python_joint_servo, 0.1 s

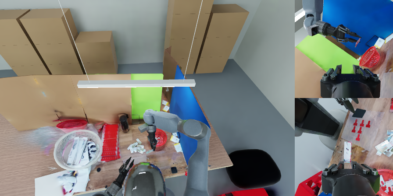R joints 52 82 -99 76 48 -15 -81, 411 -38 198, -37 -11 -92, 77 52 -37, 21. L joints 111 -71 -28 -123 50 -23 -13, 331 118 190, 90 -43 5, -21 -53 -82, 34. Camera -73 -11 1296, 68 3 -73, 4 -100 0
right.servo_j([0.913, 1.424, -1.734, 1.327, 0.845, -0.255, -1.407])
right.gripper.move(0.021)
left.servo_j([1.936, -1.244, -0.487, -2.151, 0.866, -0.402, -0.221])
left.gripper.move(0.034)

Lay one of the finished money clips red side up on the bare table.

right.servo_j([0.922, 1.423, -1.728, 1.343, 0.853, -0.250, -1.412])
right.gripper.move(0.000)
left.servo_j([1.874, -1.235, -0.463, -2.097, 0.935, -0.451, -0.270])
